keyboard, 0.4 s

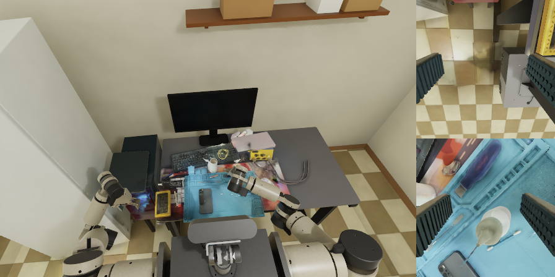R 121 1114 668, -3 92 40, 74 29 -61, 67. L -447 1082 472, 4 100 0, 100 -4 7, 76. Camera 1206, -2 75 66, 100 3 0

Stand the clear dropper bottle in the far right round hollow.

R> a14 r10 s41 i6 q25 l17
